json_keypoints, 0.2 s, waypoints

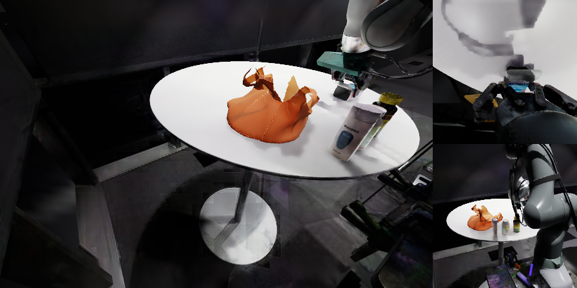R 544 -230 24, -5 -42 -90, 99 -11 0, 58. Camera 289 524 253, 64 -44 -62, -54 -84 4
{"arm": {"points": [549.7, -179.7, 132.9, 505.2, -226.0, 24.3, 582.7, -235.0, 24.4]}}

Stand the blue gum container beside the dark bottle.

{"arm": {"points": [549.6, -180.4, 133.7, 525.2, -228.7, 25.0, 562.5, -233.0, 25.0]}}
